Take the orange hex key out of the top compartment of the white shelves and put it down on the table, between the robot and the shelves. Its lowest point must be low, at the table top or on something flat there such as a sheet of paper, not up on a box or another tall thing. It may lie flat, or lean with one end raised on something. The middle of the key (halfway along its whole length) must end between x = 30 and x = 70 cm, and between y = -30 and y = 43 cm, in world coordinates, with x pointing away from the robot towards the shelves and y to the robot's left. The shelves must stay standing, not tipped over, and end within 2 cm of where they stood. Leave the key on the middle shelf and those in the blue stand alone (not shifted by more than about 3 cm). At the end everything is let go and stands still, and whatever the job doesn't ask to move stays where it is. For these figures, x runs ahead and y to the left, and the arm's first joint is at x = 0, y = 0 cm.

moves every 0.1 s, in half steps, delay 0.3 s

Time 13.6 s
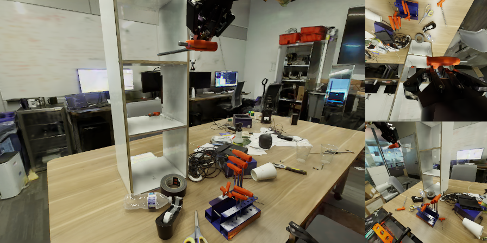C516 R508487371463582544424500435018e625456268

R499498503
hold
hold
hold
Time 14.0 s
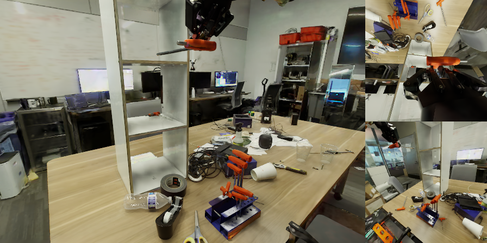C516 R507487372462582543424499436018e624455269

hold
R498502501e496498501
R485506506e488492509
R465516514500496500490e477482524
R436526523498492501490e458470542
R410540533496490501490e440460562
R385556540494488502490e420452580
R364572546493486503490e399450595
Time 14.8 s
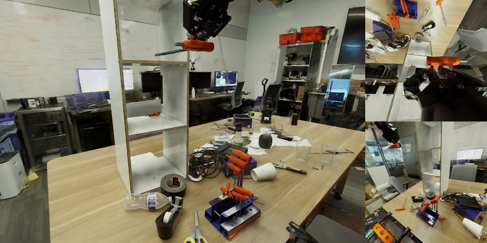C516 R504488373462582543424499434018e621454272

R345592549493484505490e380454606
R333610550491484505490e362462615
R326632548491484505490e347476621
R324652544491484504490e334492624
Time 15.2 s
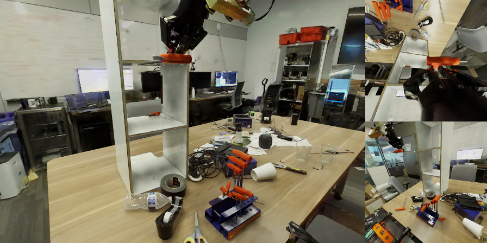C516 R490496377459582540428497431018e613449281

R325672542493484503490e322510622
R331692535495484504490e314532617
R339710528497486503490e311552610
R355724519499486503490e309574600
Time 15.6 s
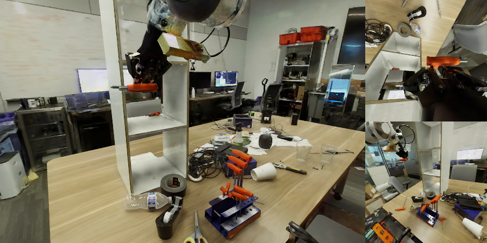C516 R466516382455583534433494426018e592445297

R371736511501488502490e315594587
R390740504503488501490e322612573
R411742498505490502490e334626560
R432738492507490502490e348636546
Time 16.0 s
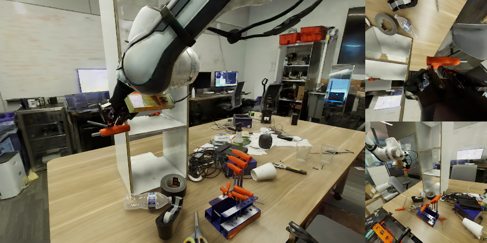C516 R444549383452583528439492421018e566452313

R453728488509492501490e365640533
R472714487509492501490e383640524
R484696487511492500490e403636514
R498672490511494502490e420628509
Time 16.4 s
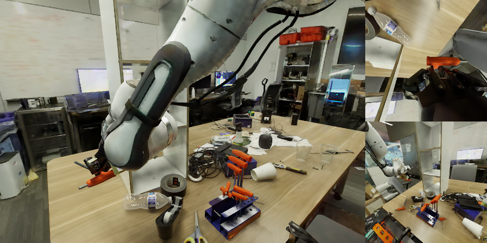C516 R431592378452584526444493417018e540471322

R505646492511494502490e437614503
R509618496511496502490e452596499
R510584503510498503490e467574498
R505548509508500503490e480548499
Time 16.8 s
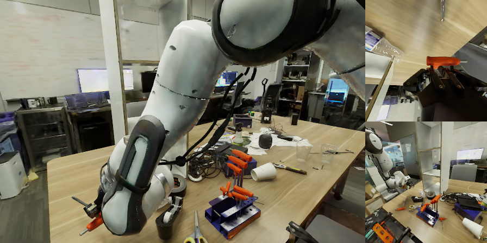C516 R431622372452584526448496415018e526489323

R502518516505502502490e492524501
R500496522505502502490
R500486522
R503484520
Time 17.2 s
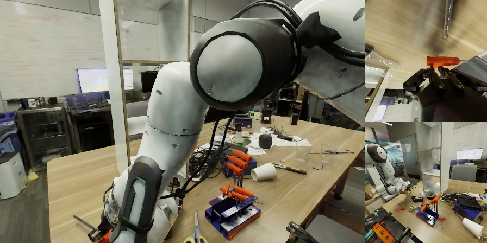C516 R432634369451583527450498413018e521500323

R507488519
R509488518
R508490514
R505492509
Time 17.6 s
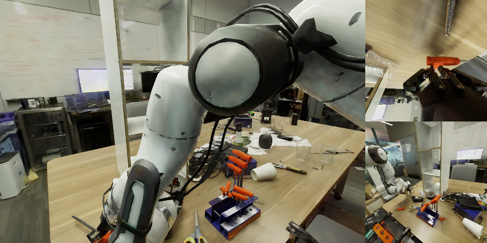C516 R432634370451583527450499413018e521501323

R505494502
R504494499
R504496499
R504496499
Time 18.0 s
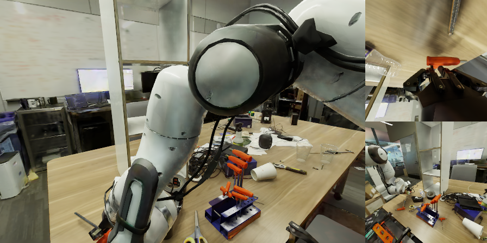C516 R432634372451582529449500414018e521501323

R505496496
R505496496
R506498498
R504500499
R501500497
hold
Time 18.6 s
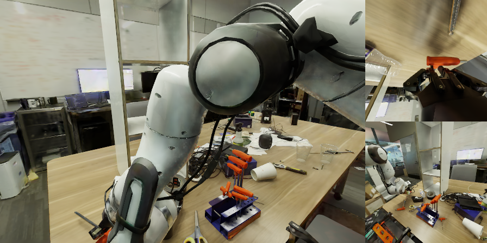C516 R432633372451582529449500414018e521501323

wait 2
R499512498
R499524498
R499524498
R497532499
R496534501
R493536503
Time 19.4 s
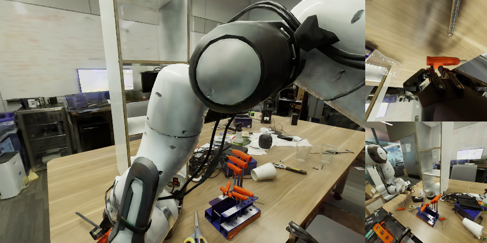C516 R433634372451582529449500414018e521500323

R489532504
R485532506
R483530506
R481532507
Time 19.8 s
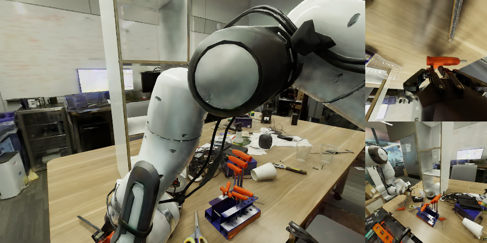C516 R435636371452583528449500414018e521502323

R481528507
R481524507
R481518507
R481514507
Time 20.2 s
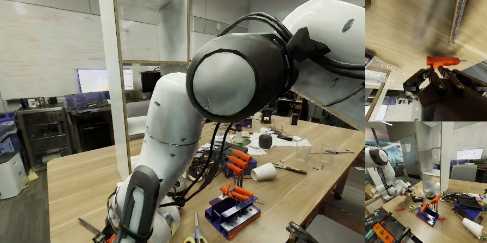C516 R435639371453583528449501414018e520504323

R481514507
R481514507
R485514506
R489510504
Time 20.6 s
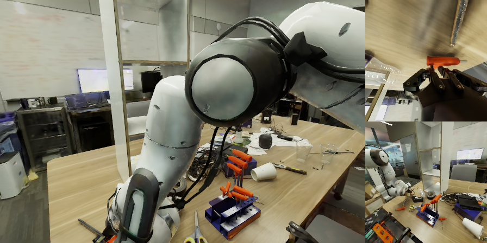C516 R435640371452583529449501414018e520505324

R494506502
hold
hold
R501496497
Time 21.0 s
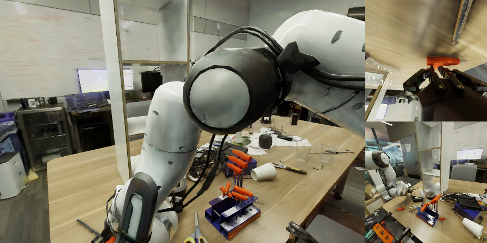C516 R433642372451582529449500414018e519507324

R502496499
R504496499
R504498499
R504498499
R504498499
R504498499
R504498499
R504496499500500500527
R504496499500500500527
R504496499500500500527
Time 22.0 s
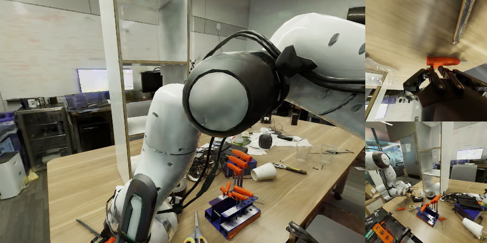C516 R432642372450582529449500414018e519508324

R506500498499500498520
R507482497499500498512
R507464495
R509430495
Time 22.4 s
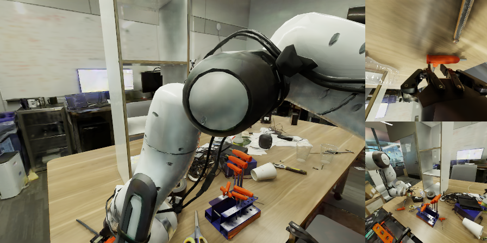C516 R432641373450581529449500414042e519507324

R510402494
R523390487
R535388480
R542412475497500493500
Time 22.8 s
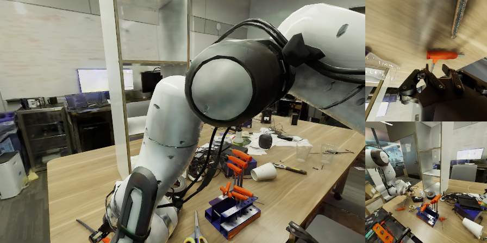C516 R431636373449581530449499414045e520503324

R542434475496498491500
R533466479498498490500
R524488484499498492500
R515502490499498492500
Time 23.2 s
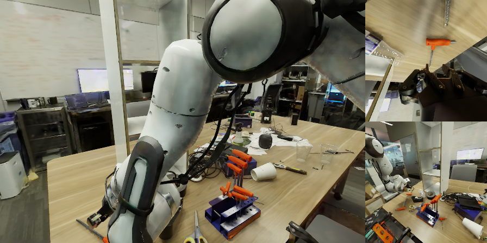C516 R434618371448580530448498414045e525490322

R509508495500498494500
R505508496500498494500
R501506497500498494500
R501504497
